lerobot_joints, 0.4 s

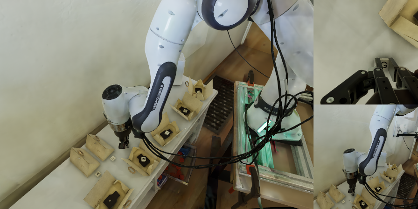R joints 9 52 10 -108 -21 157 21, 556 219 18, 0 1 -100, -26 97 0, 17. Camera 298 571 764, 19 -64 -75, -96 -29 0
{"j1.pos": 9.1, "j2.pos": 51.6, "j3.pos": 10.3, "j4.pos": -107.6, "j5.pos": -21.5, "j6.pos": 156.6, "j7.pos": 21.4, "grip.pos": 19}

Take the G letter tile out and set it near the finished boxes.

{"j1.pos": 9.1, "j2.pos": 51.9, "j3.pos": 10.3, "j4.pos": -106.9, "j5.pos": -21.0, "j6.pos": 156.0, "j7.pos": 20.4, "grip.pos": 0}
